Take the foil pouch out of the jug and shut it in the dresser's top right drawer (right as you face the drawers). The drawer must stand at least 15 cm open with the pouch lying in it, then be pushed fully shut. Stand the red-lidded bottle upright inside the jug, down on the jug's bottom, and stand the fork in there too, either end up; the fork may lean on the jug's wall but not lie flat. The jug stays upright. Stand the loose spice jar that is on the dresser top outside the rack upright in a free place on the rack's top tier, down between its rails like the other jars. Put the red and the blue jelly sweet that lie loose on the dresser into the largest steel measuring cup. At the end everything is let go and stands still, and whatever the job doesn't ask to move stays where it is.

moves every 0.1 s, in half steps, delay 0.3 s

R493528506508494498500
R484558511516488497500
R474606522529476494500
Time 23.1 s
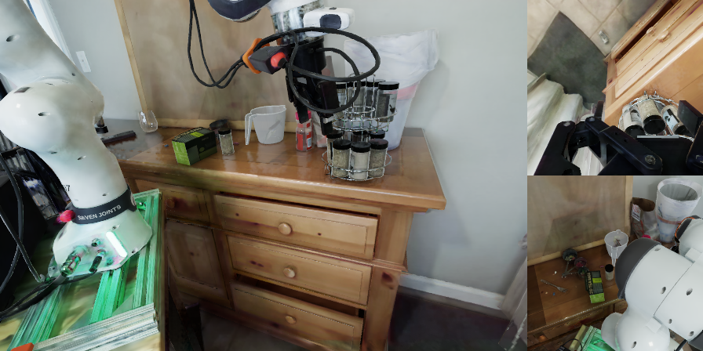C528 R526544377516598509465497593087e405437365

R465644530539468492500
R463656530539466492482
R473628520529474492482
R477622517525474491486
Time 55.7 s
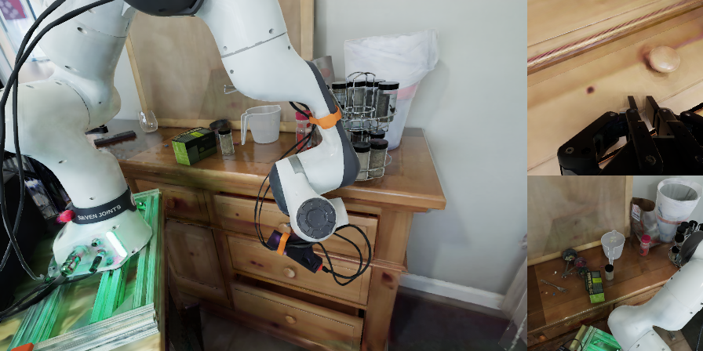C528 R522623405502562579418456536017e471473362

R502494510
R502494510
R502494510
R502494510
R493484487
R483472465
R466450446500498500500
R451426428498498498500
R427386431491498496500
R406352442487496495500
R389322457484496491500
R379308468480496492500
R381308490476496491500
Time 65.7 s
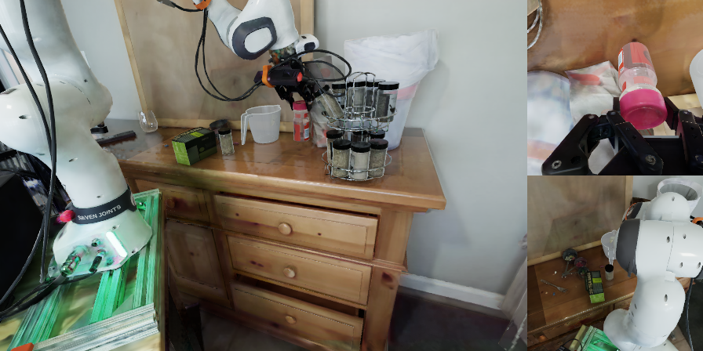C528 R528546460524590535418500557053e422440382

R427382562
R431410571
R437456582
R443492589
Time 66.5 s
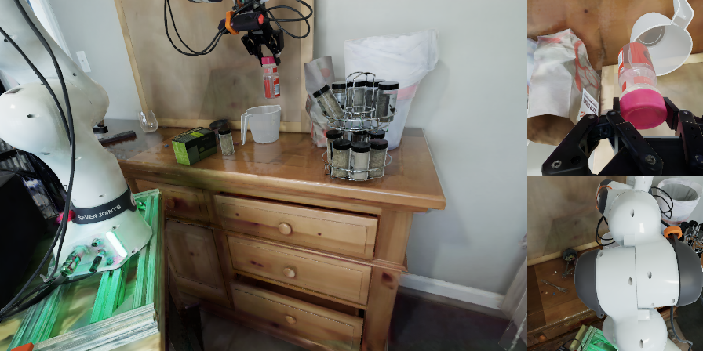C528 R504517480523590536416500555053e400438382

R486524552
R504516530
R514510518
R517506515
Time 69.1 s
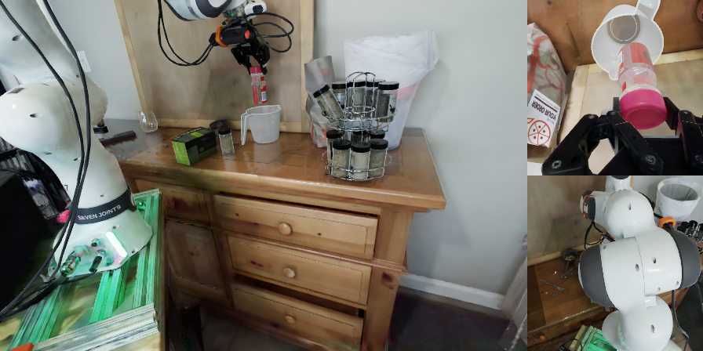C528 R495527492522591535416500554053e406438385

R501610506
R502598508
R502580510
R500566512
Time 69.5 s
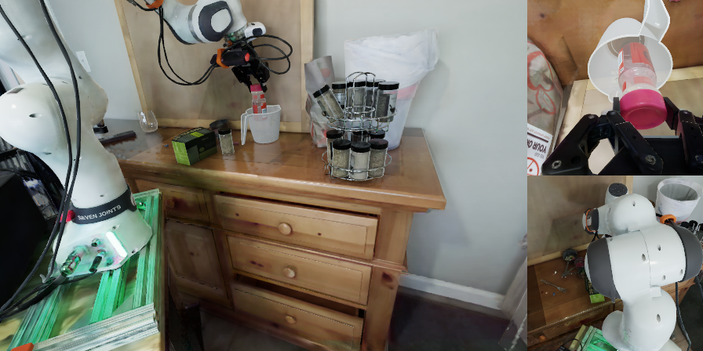C528 R495543491523591534416501554053e412439386

R500558510
R500554508
R501540506
R499528506
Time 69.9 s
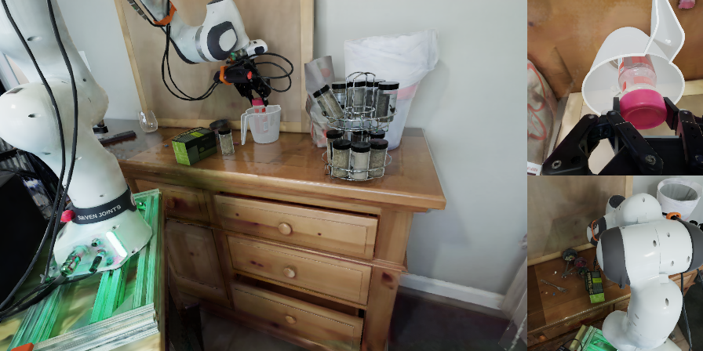C528 R495553491523591534416501554053e420440388

R498516509502500502515
R498510509502498500515
R498508509502498500515
R498508509504500499508
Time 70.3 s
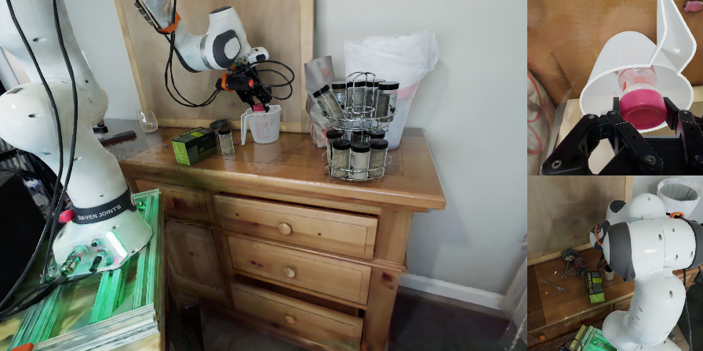C528 R495557491522591534416500554053e424441388

R495508507
R497508505
R496508501
R498504498
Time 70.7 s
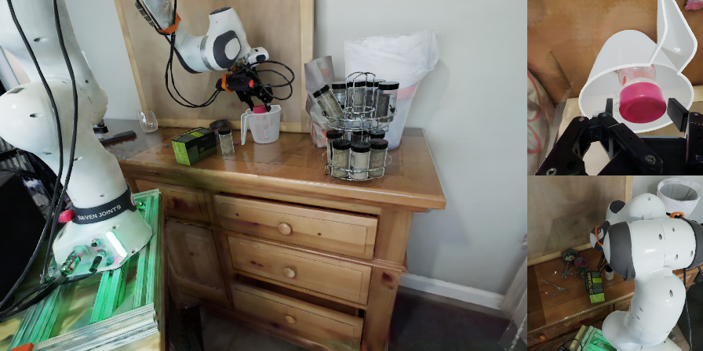C528 R495557492523591535416500554068e424441388

hold
hold
hold
hold
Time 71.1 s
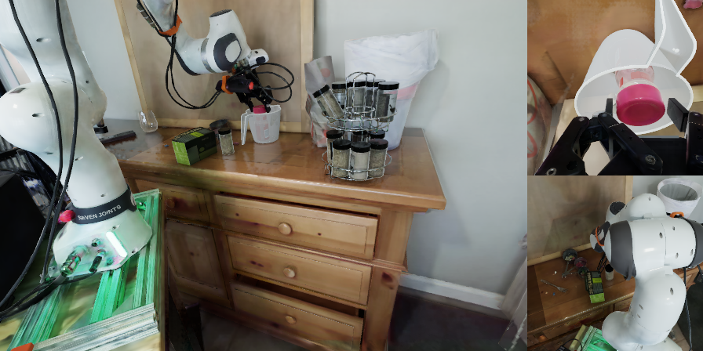C528 R495559492523590536416500554068e425442389

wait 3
R499470494
R498444492
R492430489
R485428485496496499500
R476446482488486500500
R472466483482474502500
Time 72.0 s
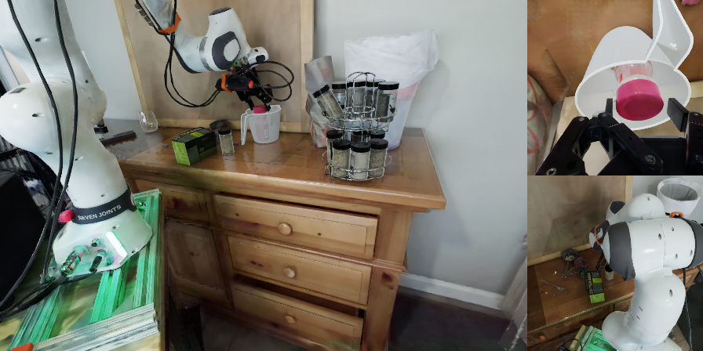C528 R495554493523590538416498555068e422441388

R452486487472454502500
R435498493464436503500
R416500499456422507467
R406496501452412506467
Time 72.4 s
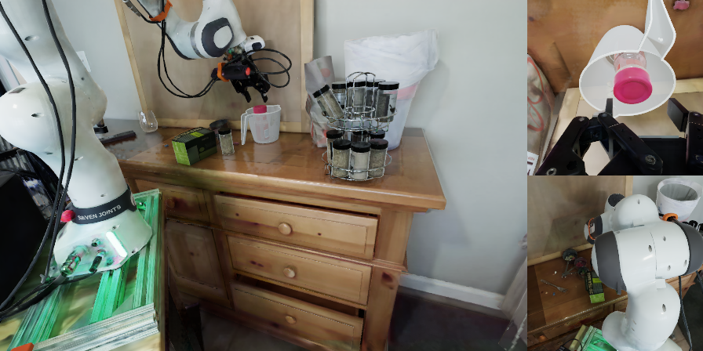C528 R492548490522592533412504547068e414439387

R406486499448406505471
R407478497448404505481
R418490500448404505491
R432506506448404507500
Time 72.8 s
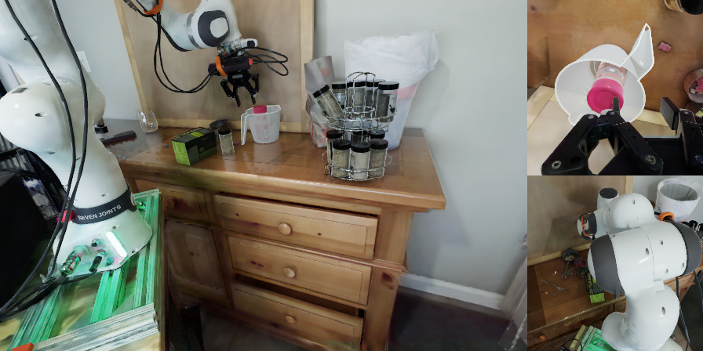C528 R479550489510598517401509507043e413439387

R450536514449406509500
R466560521449410512500
R482566524458424515500
R491562524466440515500
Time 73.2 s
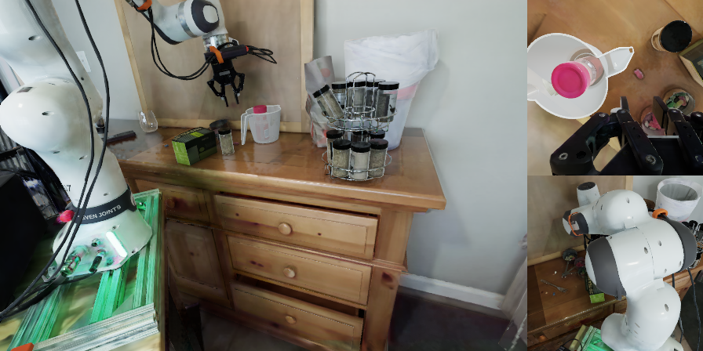C528 R467549487511599493409507459035e415440390

R498558519479462515500
R501552514486478513500
R506566501492488510500
R511582492495492507500
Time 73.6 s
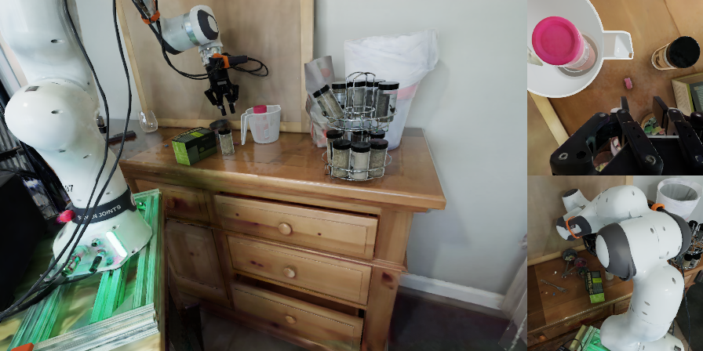C528 R464559489513597478427495432035e426444396

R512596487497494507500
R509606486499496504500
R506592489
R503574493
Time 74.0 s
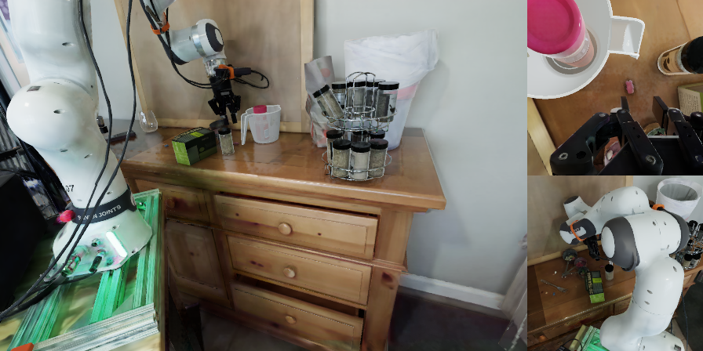C528 R466569487512596476430491429035e433448400

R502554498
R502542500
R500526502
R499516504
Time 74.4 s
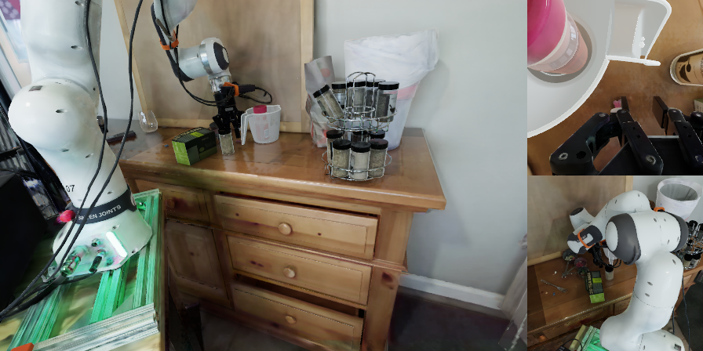C528 R467582484511596475431490429035e438451403

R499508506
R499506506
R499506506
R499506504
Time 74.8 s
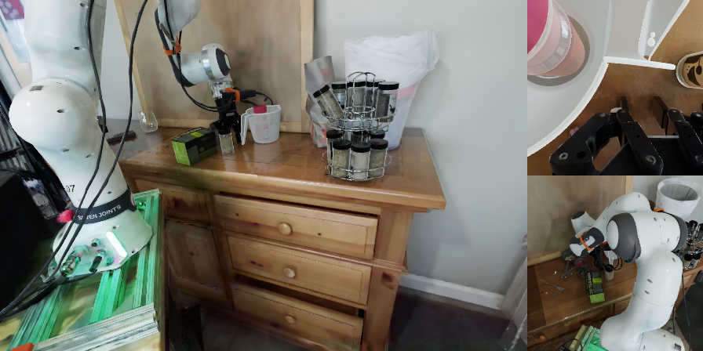C528 R467584484511596475431490429035e440452403

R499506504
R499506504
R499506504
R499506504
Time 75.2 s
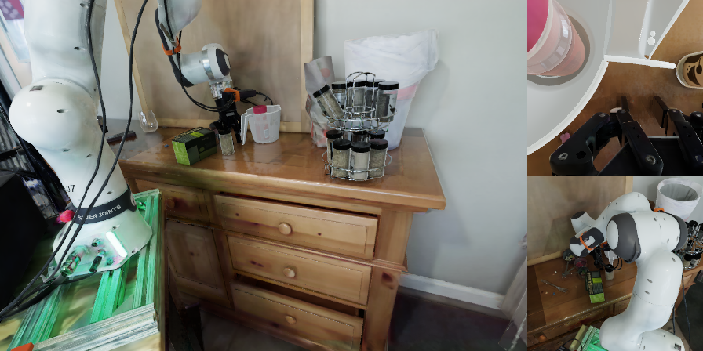C528 R467584484512596476431490428035e440452403

R499506504
R499506504
R499506504
R498486509
R495466513
R495462515502498502500
R495462515
R497468517502494502500
R498472519504490501500
R502472540510478498500
R509470562515468495500
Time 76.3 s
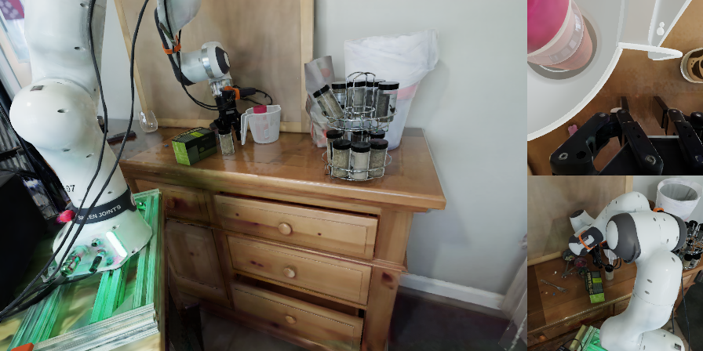C528 R467583487512597477431492428035e439452404

R521462583520458490500
R532458597524450487500
R533464581520456488500
R531476561516464490500
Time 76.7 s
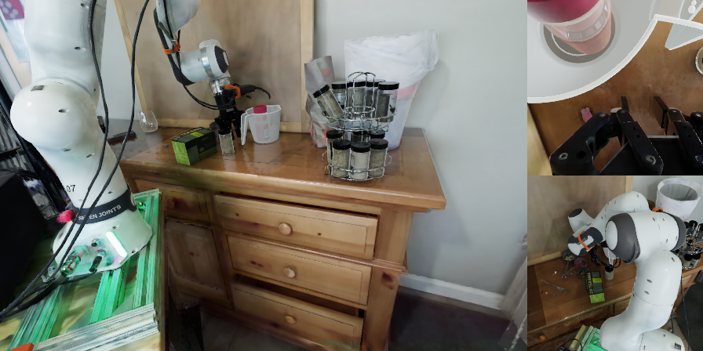C528 R468581495516598487441499420035e439452404

R526498538509478494500
R526516525504488497500
R524528516500492500500
R521534514
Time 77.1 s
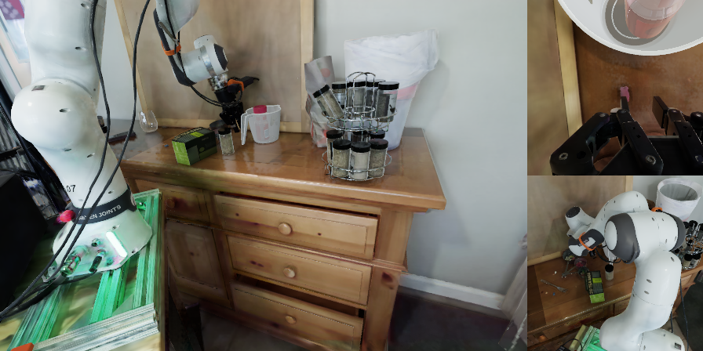C528 R471577505524597501457511411035e439453405

R519532512
R519530512
R515516511
R500500500
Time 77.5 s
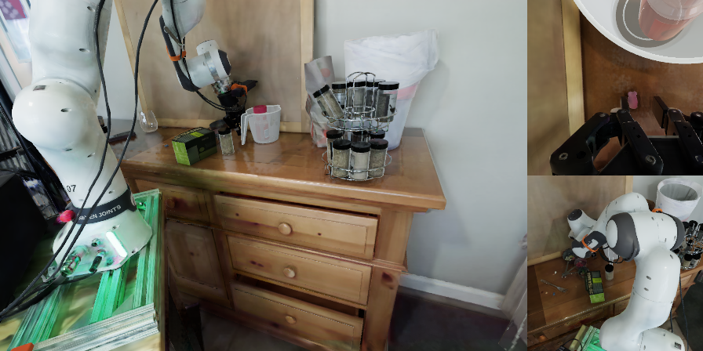C528 R473583506523597502459511409035e442455406

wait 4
R505500503
R508500509
R508500509
R508500511
R508502509
R508504509
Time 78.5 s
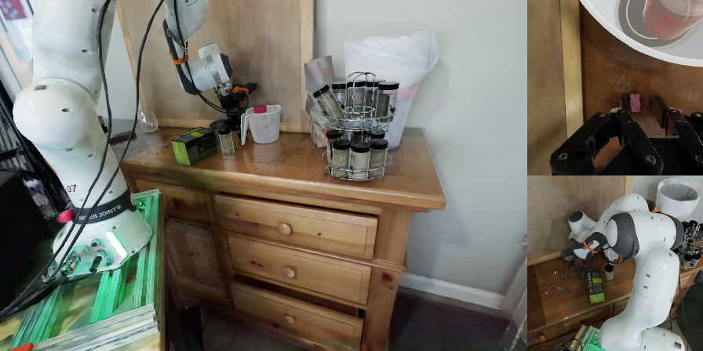C528 R473584507523597502460512409035e443456407

R506504507500502502465
R506504507500502502465
R506504507500502502469
R506504507500500502479
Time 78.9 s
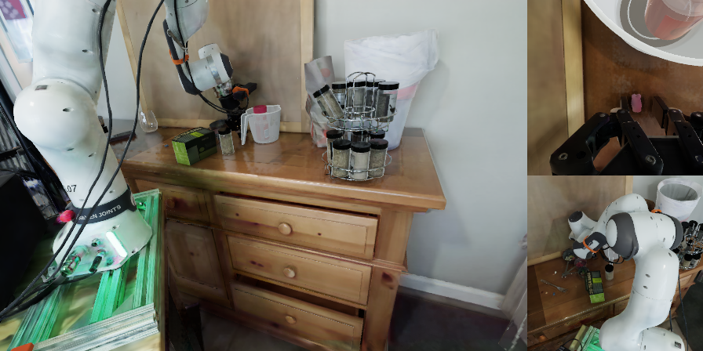C528 R474584507524597502460512409031e443456407

R505498505500500502490
R505496505500500500492
R505496505500500500492
R505496505500500500493
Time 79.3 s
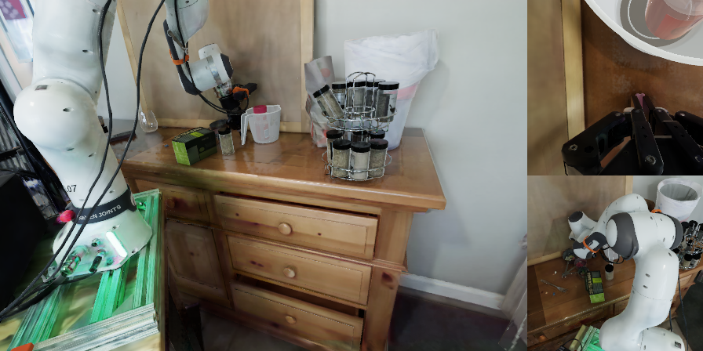C528 R474584507523597502460512409008e443457408

R505496505
R505496505
R505496505
R505496505
R503496504
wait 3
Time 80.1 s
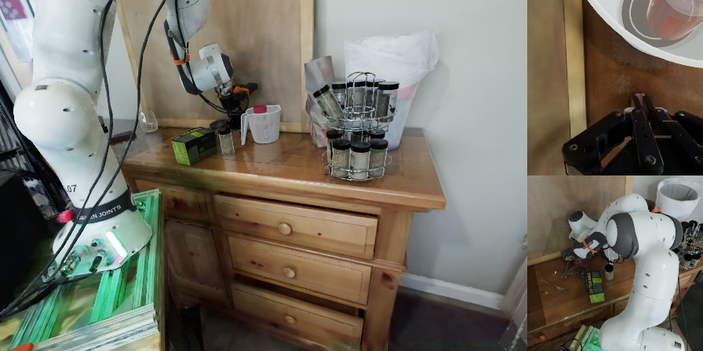C528 R474584508523597503460512409007e443457408

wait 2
R489470498498502502493
R480442500
R450402516510518508493
R424368530519534514493
R407360544526544517493
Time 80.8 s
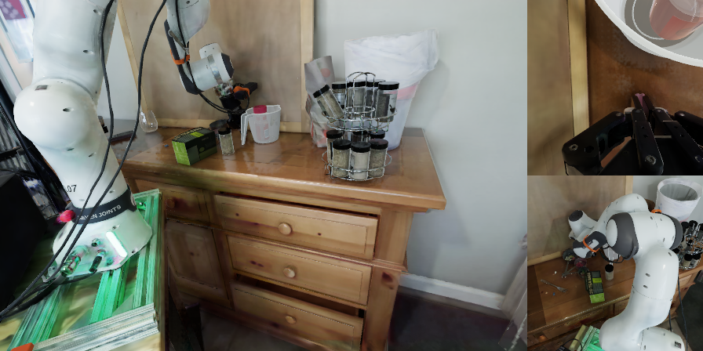C528 R474583508523597503460512409007e443456407

R398368550526550517493
R403418542524548516493
R410464537520544516493
R423520524518540517493
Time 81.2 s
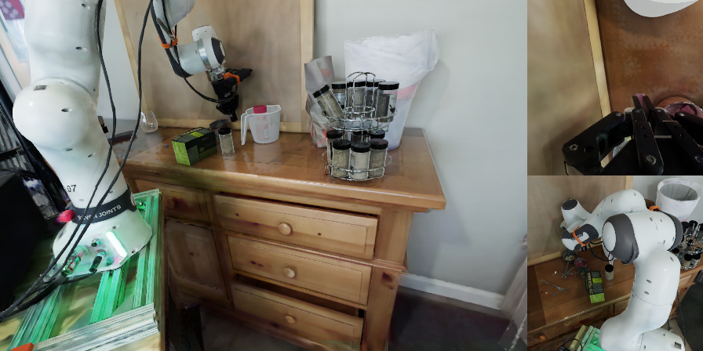C528 R461565519515598512444518419007e436451405

R432560518520536516493
R455584511515526513493
R477598509510516508493
R494594511505510505493
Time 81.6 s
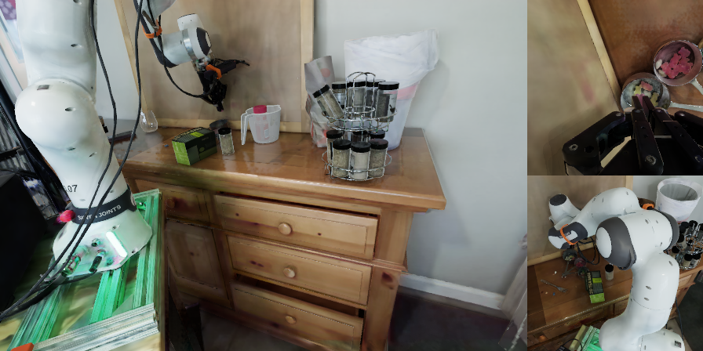C528 R448561525511598519429521433007e432450405

R503586516505506503493
R503556516504504501493
R503530516
R503508514
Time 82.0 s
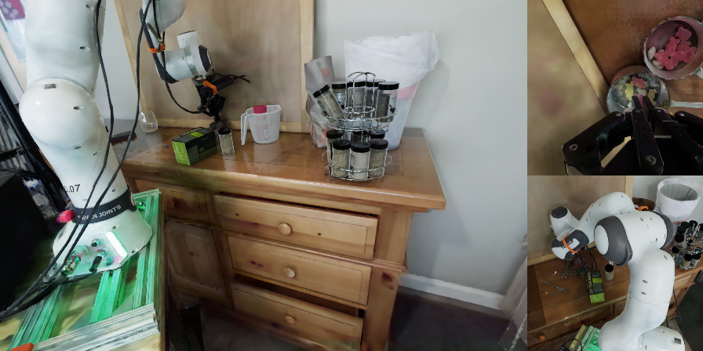C528 R445573525509597520425520437007e434453409

R502496512504504499493
R504494507504504499514
R503496505504504499512
R502500502502504500511
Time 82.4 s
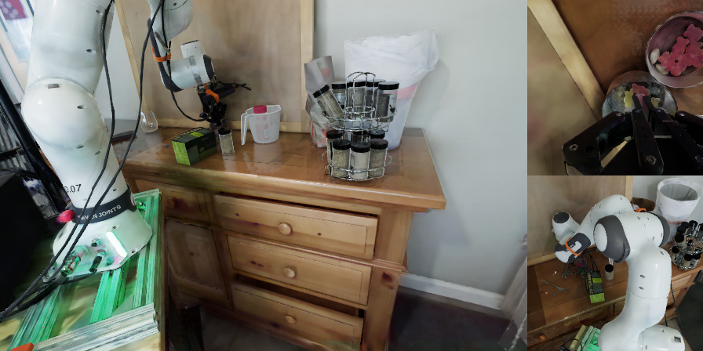C528 R445579526508597521425520437007e437456413

hold
hold
hold
hold
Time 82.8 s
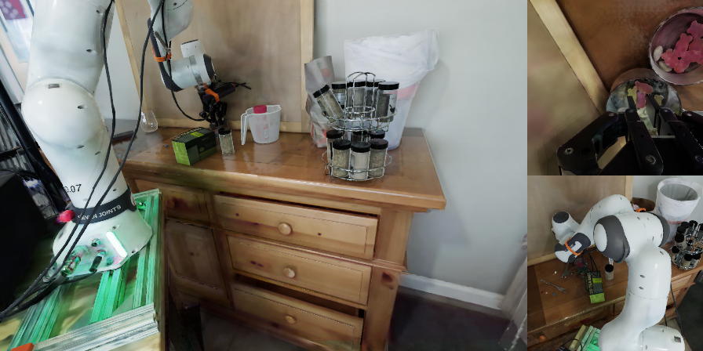C528 R446579527509597522424521439019e436456413

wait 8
R496476493
R493450487
R488426480
R486408470
R472422455
